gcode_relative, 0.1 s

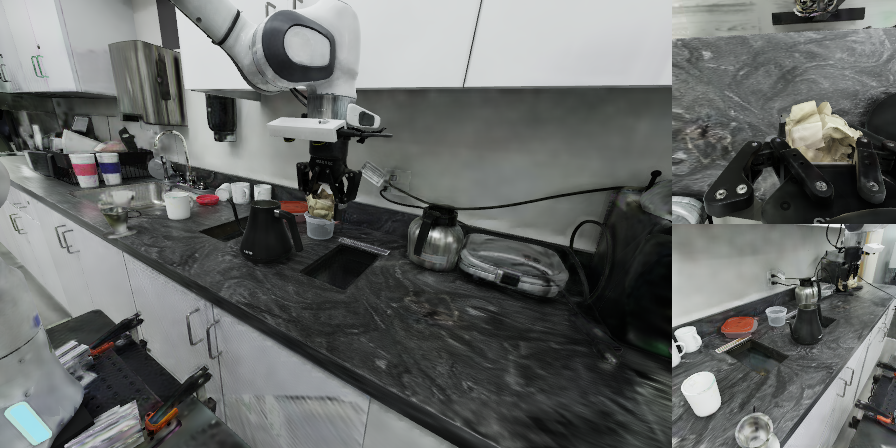R 438 -221 199, -1 1 -100, 5 100 1, 60. Camera 12 -497 362, 81 47 -34, 52 -85 7

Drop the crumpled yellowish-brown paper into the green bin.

G91 G1 X-0.6 Y12.3 Z3.4 A0.0 B0.0 C1.2 S60.0
